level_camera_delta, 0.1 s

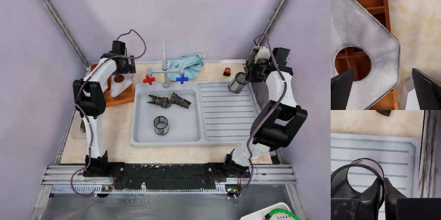R 406 657 554, -7 68 73, 100 3 7, 7. L -269 747 688, -8 79 61, 99 0 13, 87. Camera 855, -3 87 49, 100 3 0

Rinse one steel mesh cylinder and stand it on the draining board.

R546549512495507496493 L500500500500500500501
